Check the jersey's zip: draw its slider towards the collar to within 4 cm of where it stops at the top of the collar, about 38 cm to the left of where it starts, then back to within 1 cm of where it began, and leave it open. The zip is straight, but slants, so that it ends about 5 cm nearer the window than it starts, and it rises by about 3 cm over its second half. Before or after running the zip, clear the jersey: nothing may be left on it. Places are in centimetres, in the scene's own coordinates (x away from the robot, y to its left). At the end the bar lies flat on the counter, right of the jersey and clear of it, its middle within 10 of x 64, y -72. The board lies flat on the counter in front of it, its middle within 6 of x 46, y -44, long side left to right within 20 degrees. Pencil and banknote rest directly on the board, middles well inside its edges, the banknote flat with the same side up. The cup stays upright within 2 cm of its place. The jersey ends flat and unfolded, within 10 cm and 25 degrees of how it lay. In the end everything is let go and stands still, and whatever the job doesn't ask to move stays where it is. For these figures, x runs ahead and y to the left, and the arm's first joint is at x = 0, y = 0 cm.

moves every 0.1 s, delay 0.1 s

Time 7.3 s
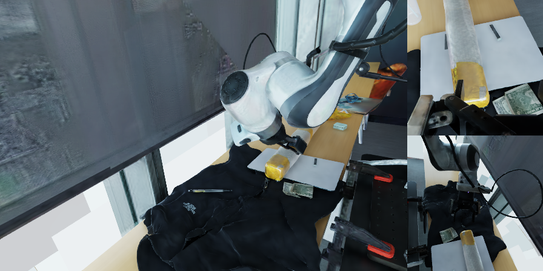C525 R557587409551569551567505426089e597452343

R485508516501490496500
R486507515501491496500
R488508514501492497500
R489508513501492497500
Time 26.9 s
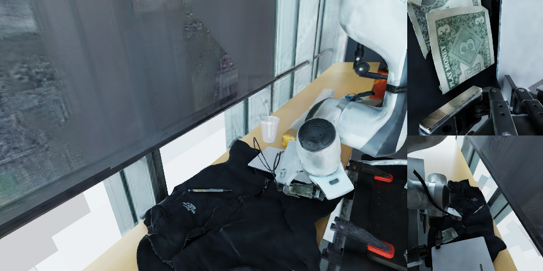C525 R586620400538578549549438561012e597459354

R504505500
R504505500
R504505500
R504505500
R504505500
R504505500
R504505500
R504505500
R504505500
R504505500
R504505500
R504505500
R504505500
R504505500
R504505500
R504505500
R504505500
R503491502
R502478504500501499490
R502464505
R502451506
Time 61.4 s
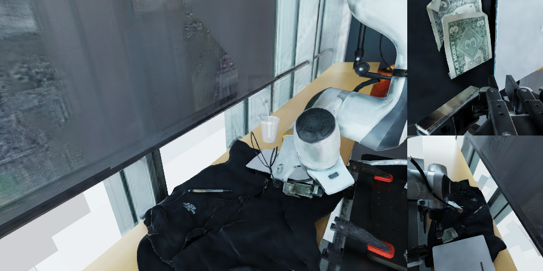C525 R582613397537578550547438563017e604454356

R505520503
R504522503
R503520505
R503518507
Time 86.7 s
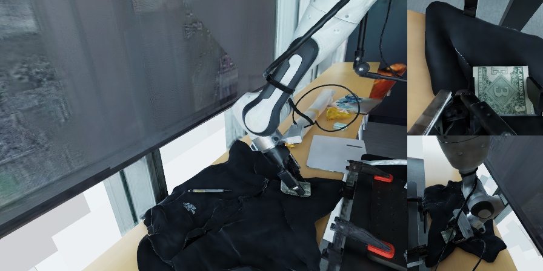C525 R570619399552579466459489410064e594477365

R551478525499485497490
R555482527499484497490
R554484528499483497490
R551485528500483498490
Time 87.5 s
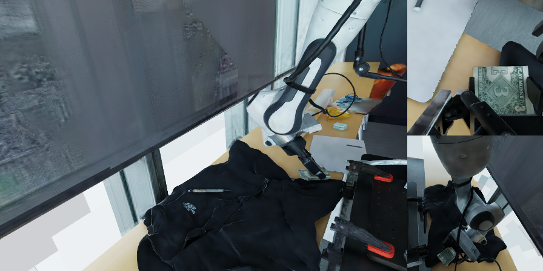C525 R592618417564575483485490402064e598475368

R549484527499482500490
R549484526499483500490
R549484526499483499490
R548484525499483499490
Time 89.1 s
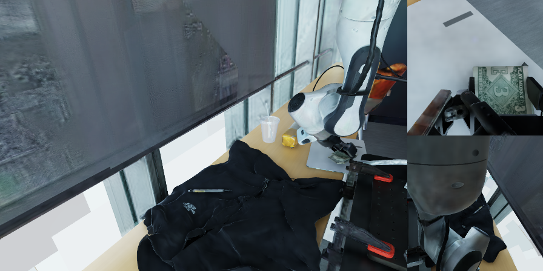C525 R629620445568571518534490407064e605473373

R509500499
R508500500
R507500502
R506500503
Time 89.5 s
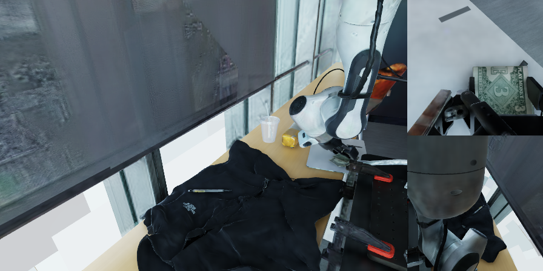C525 R630622444568571517535489407064e604475373

R506498503500498501520
R506498503500499501520
R506498503500499501520
R506496504500499501511
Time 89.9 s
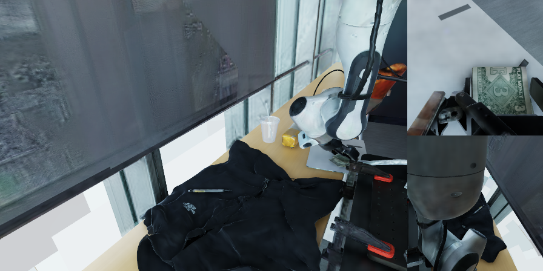C525 R630623443568571517535489407077e604475374

R506495504
R506494504
R506494503
R506494501
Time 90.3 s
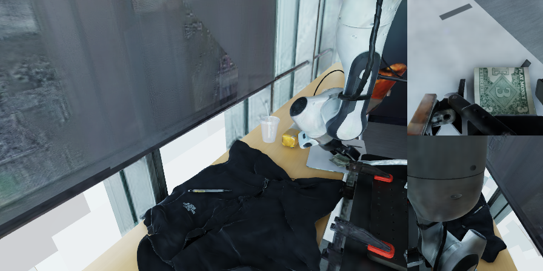C525 R630623444568572518535490407084e604476374

R504495499
R502496497
R500496496
R500496496
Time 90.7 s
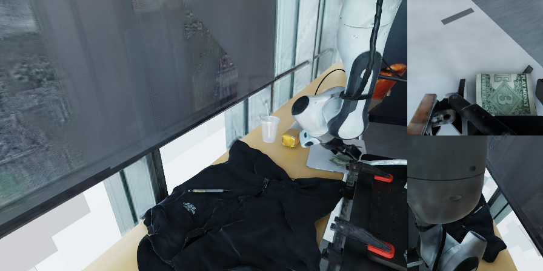C525 R632623445567572518536490407084e605475374

R499496497
R499496497
R499497498
R499498499
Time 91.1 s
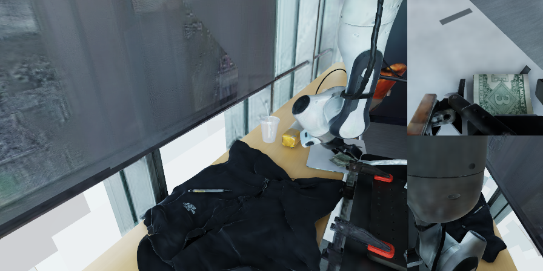C525 R632622445567572518536489407084e605475374

hold
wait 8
R494489497
R487477495
R476470491500501502460
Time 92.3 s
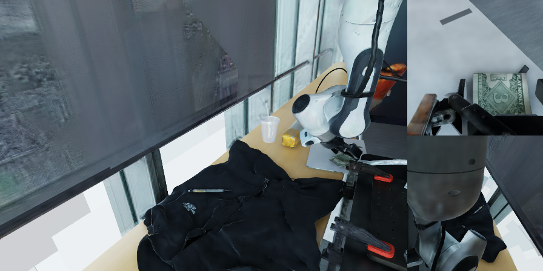C525 R631621444567572518536490407084e605473373

R469464487500502503460
R462470482499505507460
R459477478498507510461
R458485477497508512470
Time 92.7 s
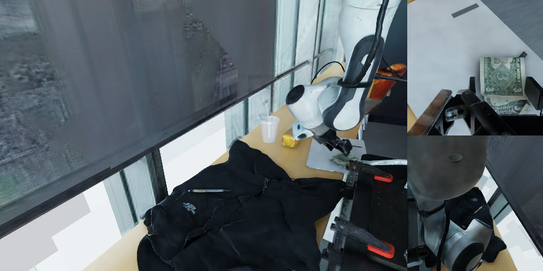C525 R620615443563575520537493408058e605467370

R473491482497507508480
R472494483497507509489
R470497483497508511500
R462497482497508513500
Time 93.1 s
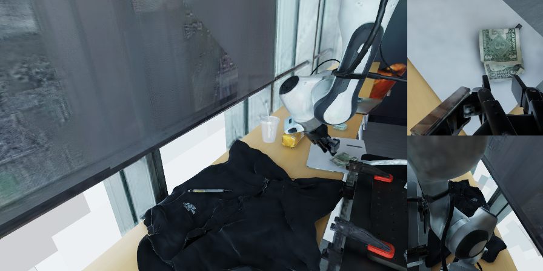C525 R609612439556581517534496406033e606463367

R470497486497507511500
R467497487498507512500
R464498486498508513500
R459498484498508515500
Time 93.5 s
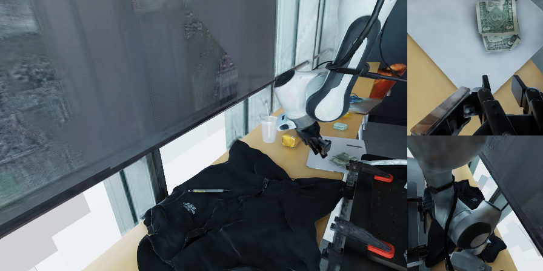C525 R598611435548587513530498405033e608461367

R468498487498507512500
R467498487498508513500
R464498486498508514500
R459498485498509516500
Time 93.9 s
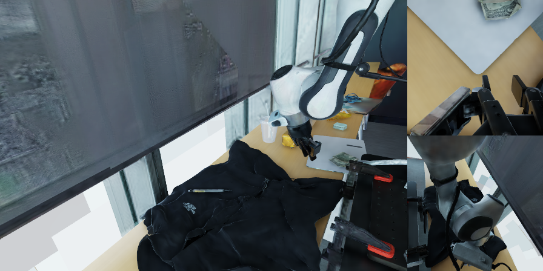C525 R587611432538592511527500404033e608459366

R469498487498508512500
R468497487498509512500
R464498486498509513500
R458498485498510515500
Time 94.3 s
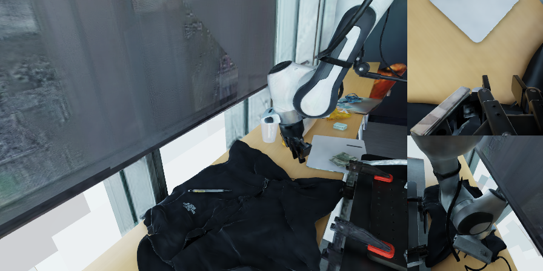C525 R575610428527596508523502403033e609459366

R468498488499509512500
R467498488499509512500
R464498487498510513500
R458498485498510514500
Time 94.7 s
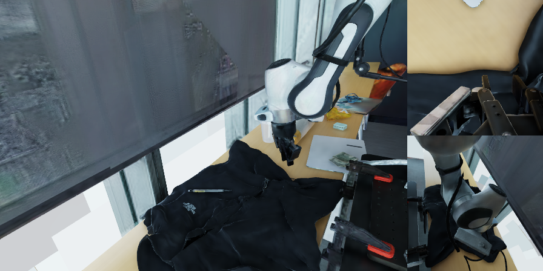C525 R564610425516598507518504402033e610458366

R469499488498509511500
R468499489498509512500
R464500489498510513500
R458501487497510515500
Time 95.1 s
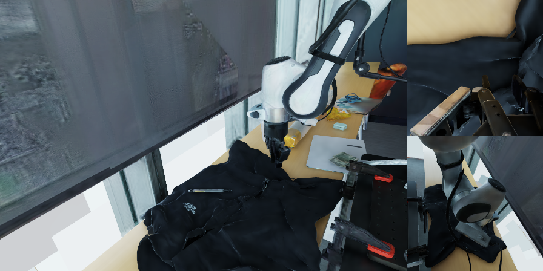C525 R552608421505600506513505401033e610458367

R468503490497509511500
R466505490497509511500
R463505490497510513500
R456505489497510515500
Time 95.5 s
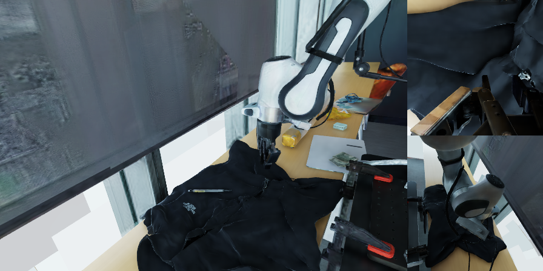C525 R542607418493600505509506401033e610459367

R466506493497509512500
R465506493497509511500
R461506494497510512500
R453505493497510514500
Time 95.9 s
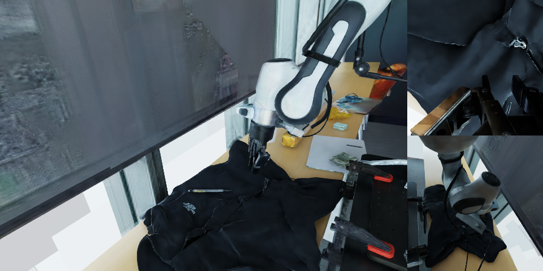C525 R531606413482598505504506400033e609461368

R462506496497509512500
R461507496497509512500
R459507497497510513500
R455506496497510514500
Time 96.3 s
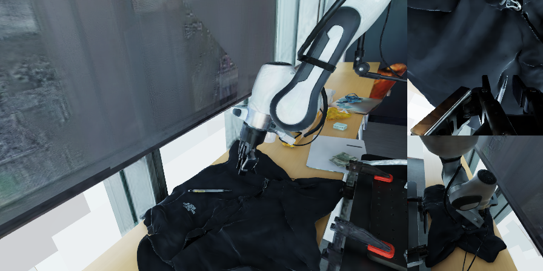C525 R520605410471595505499505400033e607464369

R462507498496509511500
R466508499496509510500
R470508501497508509500
R472507502497508508500
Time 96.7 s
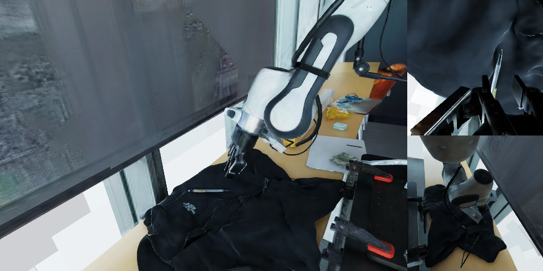C525 R509605407461592506494504400033e605468370

R476508502497508507500
R479508502497507506500
R481508503498507505500
R483508503498506504500
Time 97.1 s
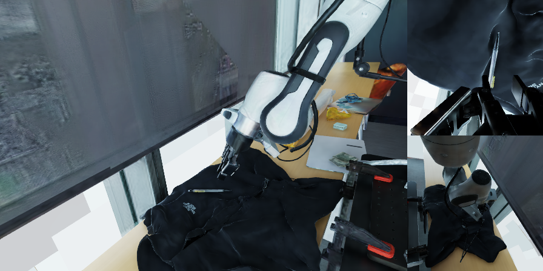C525 R503605405455589506491502400033e604471371

R484508503498506504500
R485508503498506504500
R485508503498506504500
R488508504498506503500
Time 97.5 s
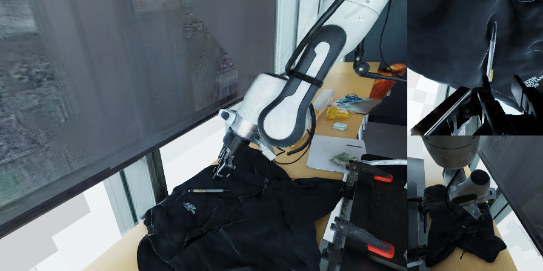C525 R500604405452588507490502401033e603472371

R491508505498506502500
R494508506498505501500
R495508506498505501500
R496508506498505501500
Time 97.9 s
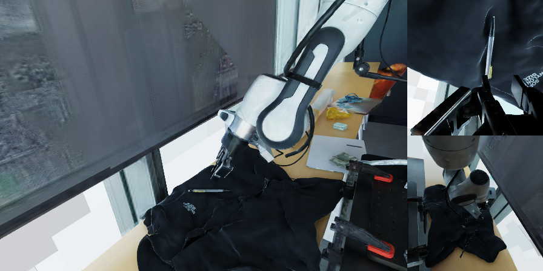C525 R498604404451587507489502401033e602473371

R496509506498505501500
R496508505498504501500
R497506503
R498503502
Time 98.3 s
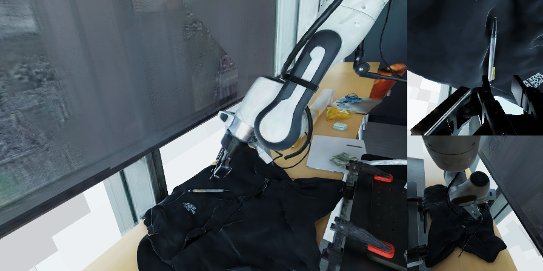C525 R498606405451587507486500401033e602475371

hold
hold
R500498499
R501498499
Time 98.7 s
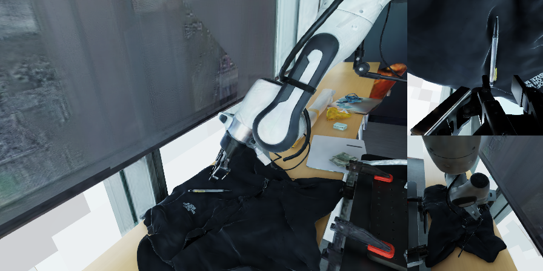C525 R497607406450586507485499401033e601476372

R501499499
R502499499
R502499499
R502499499
R502499499
R502499499
R497509501500499499495
R493518502500498499495
R492520502
R491525503
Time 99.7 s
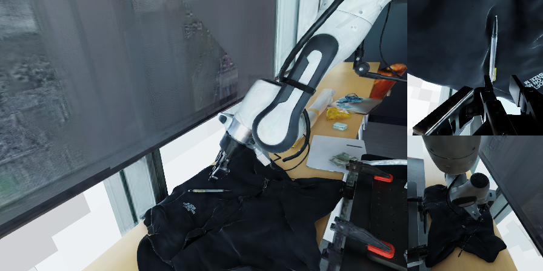C525 R497608406450586507485499401028e601477372

R492527504
R492526506
R494521506501497499500
R495519506502497499500
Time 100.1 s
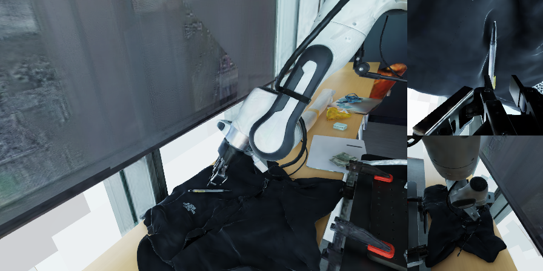C525 R495613405450586506484498401028e599482372

R496517506502497499500
R497517505502497499500
R498517505502497499500
R498514505502497499500
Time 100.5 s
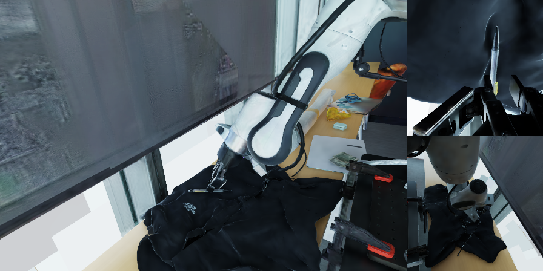C525 R494616406450586506484497401028e599485373

R498514505502496499500
R498514505503496499500
R499512505503496499491
R499510504503496499491
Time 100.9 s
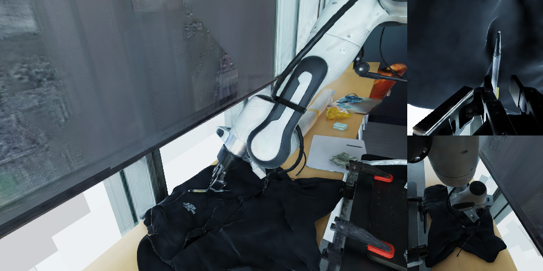C525 R494618406450587506484497401027e598487373

R499508504502497500493
R499507504502497500500
R499506504502497500500
R499506504502497500500
R499506504502497500500
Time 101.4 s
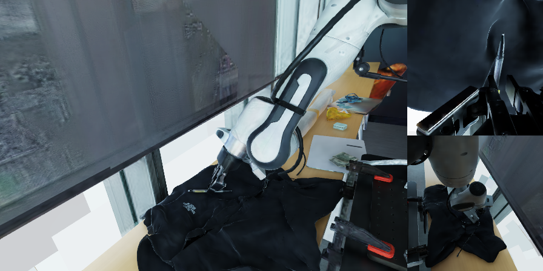C525 R494619406450587506484498401018e598488373

R499505503
R500504503
R501504502
R502504501500500499482
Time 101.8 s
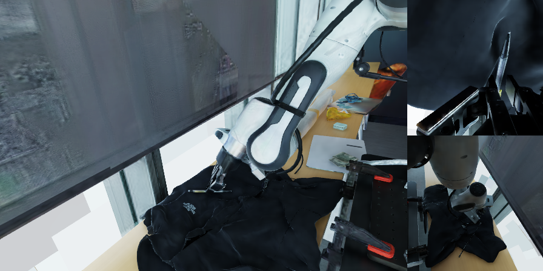C525 R493620406450586506487500401018e598489373

R502504501500500499482
R503503501500500499485
R503504501500500499493
R503503501500500499494
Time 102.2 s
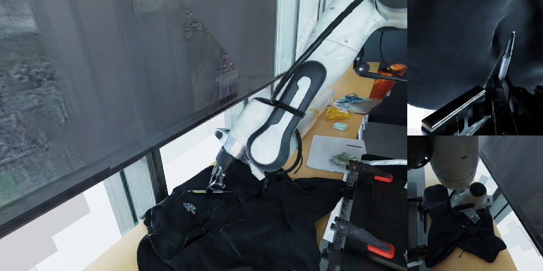C525 R493620407450586506487500401007e598489373

R503503501500500499494
R503503501
R503503501
R503503501
R503503501
R503503501
R503503501
R503503501
R503503501
R503503501
R503503501
R503503501
R503503501
R503503501
R503503501
R503503501
R503503501
R503503501
R503490501
R503476501
R503463501
R504452500
R513450499499504498494
R522453497498508498494
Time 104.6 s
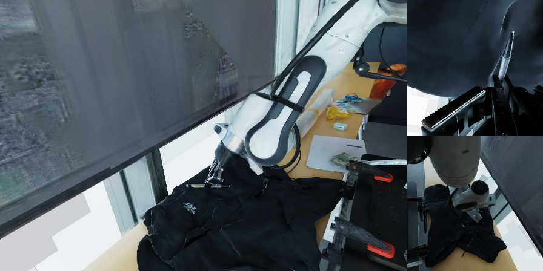C525 R492614410449585508487502401007e598486373

R538466499497515498494
R549477503496521498494
R543483502497518498494
R544486502498520499494
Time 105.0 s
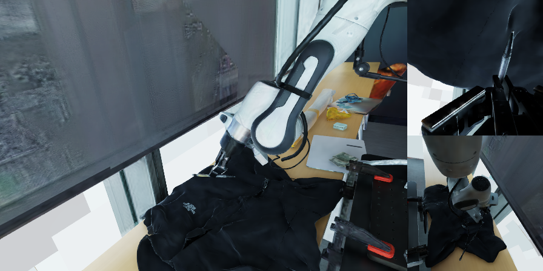C525 R499609413451586513476501403007e600478371

R544485504498522500494
R537484501499520500494
R540484503499521500494
R543484505499523500494
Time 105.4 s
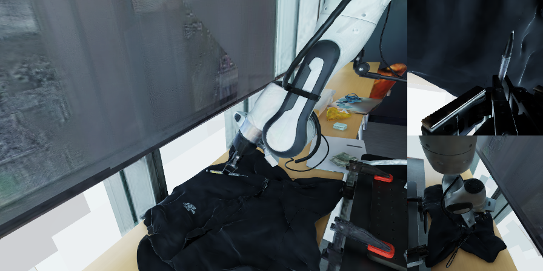C525 R510610417454586521460501408007e599475369

R537483503499520501494
R541484504498522501494
R544484506498524501494
R538484504498521501494
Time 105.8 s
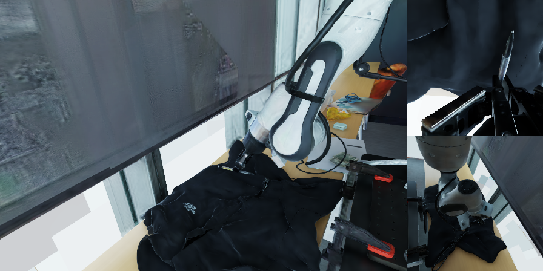C525 R520611421459587529445501417007e597472365

R540485504499522501494
R543485505499523501494
R537485502499520501494
R540485503499521501494
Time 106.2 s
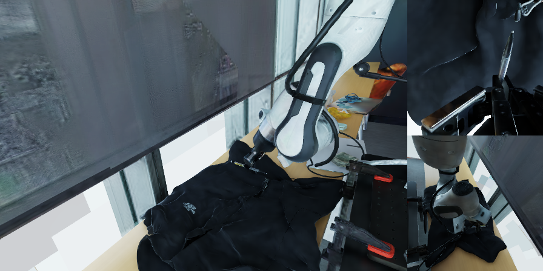C525 R530611426465587536430501429007e596471363

R543486505499524502494
R537485503499521502494
R540486504499522502494
R543487505499523502494
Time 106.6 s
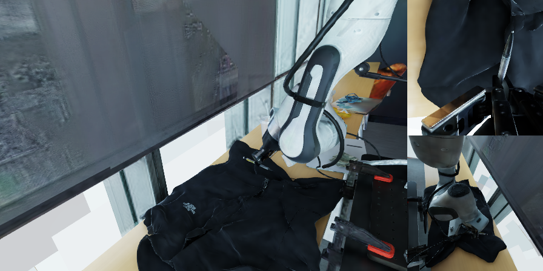C525 R541612430472587541418501442007e594470360

R537486503499520502494
R539486504500522502494
R542487505500524502494
R536487502500521502494
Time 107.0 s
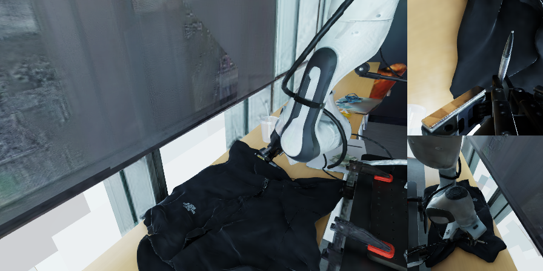C525 R551612435480587546409502458007e593470359

R538490502499522502494
R542492504499523502494
R537493502498520502494
R540496503498522502494
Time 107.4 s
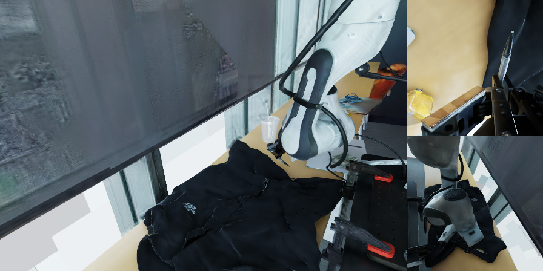C525 R561611439488586550403502475007e591470357

R542498503497524502494
R536498501498521502494
R537498502498522502494
R539499504498524502494
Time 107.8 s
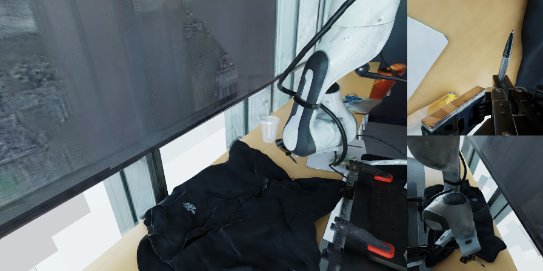C525 R572611443497586551400502492007e590471355

R533499502498521502494
R534500505498522502494
R536501507499524503494
R530501505499521503494
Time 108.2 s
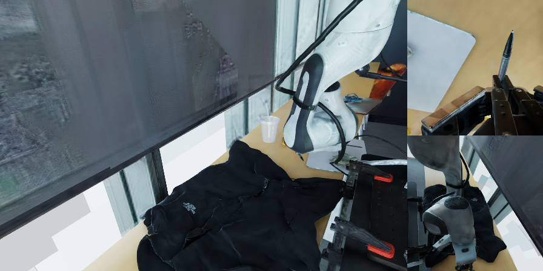C525 R583611447507586551401502510007e587473352

R533502507499522503494
R536503508499524503494
R531502505499521503494
R534502507500523503494
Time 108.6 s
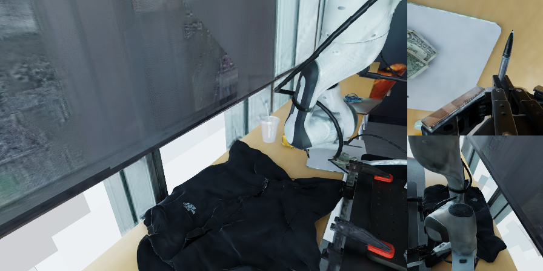C525 R593612451516586548404502528007e583477349

R537504507500525503494
R531504505500522503494
R533504507500522503494e493515497
R533505506500522503494e495515500
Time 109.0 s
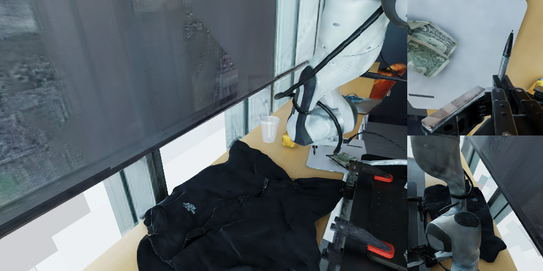C525 R603612455525586545411502545007e580482347

R531505505500522503494
R526510503500518503494
R519514500500515503494
R512515496499512503494
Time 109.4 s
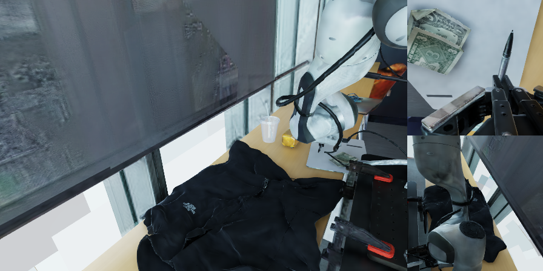C525 R612614459531586542418501558007e579487348

R508516494499509503494
R505515495499508503494
R504513494499507504494
R503513494499506504494
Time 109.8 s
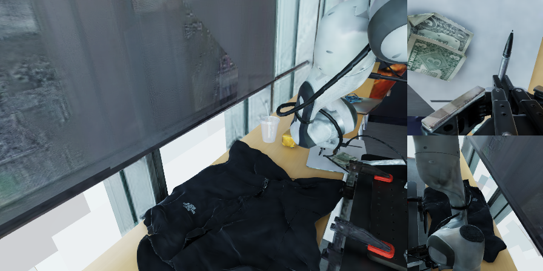C525 R614617459533585541421502561007e578492348

R502513493499506504494
R502513493499506505494
R501514492499507505494
R502511493499507505494
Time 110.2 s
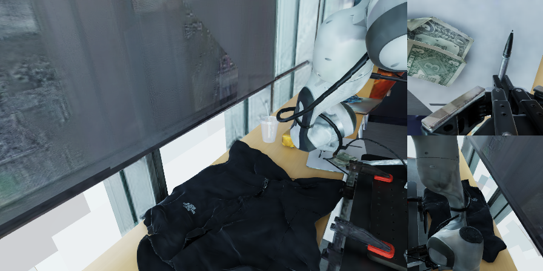C525 R614620459534585541421503561007e578495348

R502508493499506505526e505494509
R501506493499506505526e505491508
R501504492499506506525
R501503493499506505516
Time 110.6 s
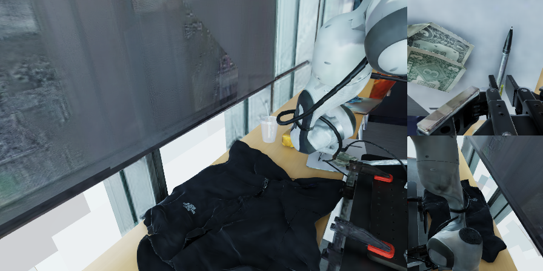C525 R614622459534585540421503561022e578496349

R501502493499506505507
R500500494499505505500
R498498495499503504500
R498497495499502503500
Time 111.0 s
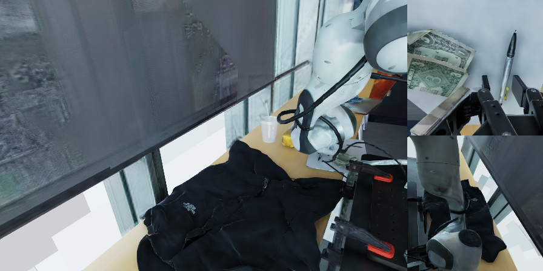C525 R615623459534586539423501564033e579495350

R498497496
R501498496
R503499496
R504500496
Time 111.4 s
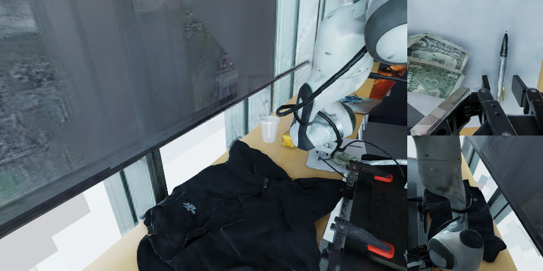C525 R614622458531587538425499566033e580493352

R503500498
R502499499
hold
hold
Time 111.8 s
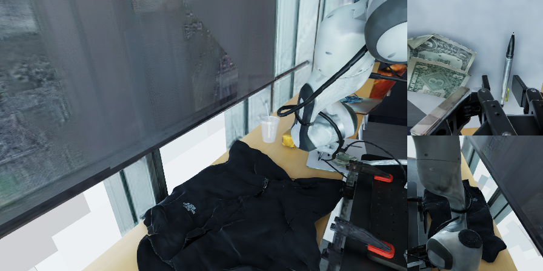C525 R614623457532587537425500566033e580492351

hold
R496487496
R493475492
R487466487500500500520
R482462481498501501520
R473471473495502503517
